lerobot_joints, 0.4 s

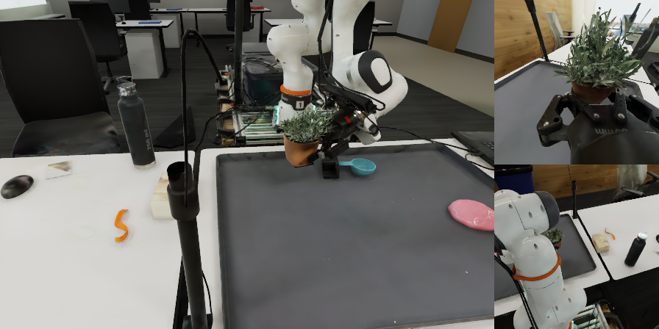R joints 9 9 5 -147 -89 112 -27, 467 -101 130, 35 -86 -38, -92 -39 2, 73. Camera 1132 -304 507, -85 8 -52, 9 100 0
{"j1.pos": 9.1, "j2.pos": 8.9, "j3.pos": 4.7, "j4.pos": -146.9, "j5.pos": -89.3, "j6.pos": 112.5, "j7.pos": -26.7, "grip.pos": 84}

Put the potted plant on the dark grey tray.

{"j1.pos": 18.5, "j2.pos": 13.7, "j3.pos": 13.5, "j4.pos": -142.8, "j5.pos": -83.4, "j6.pos": 106.5, "j7.pos": -24.5, "grip.pos": 39}
